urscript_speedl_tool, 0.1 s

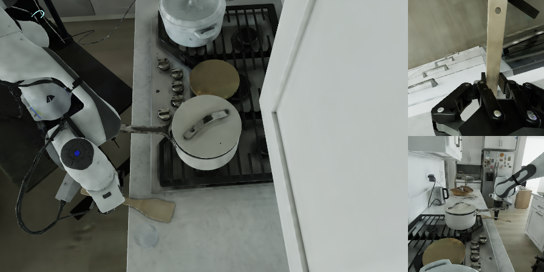R -275 974 287, 0 100 0, 26 0 97, 25. Camera 983, -1 89 46, 100 1 0

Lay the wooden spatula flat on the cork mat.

speedl(in_tool([0.001, 0.008, -0.022, 0.00, 0.00, 0.00]), a=5)
rq_move(254)
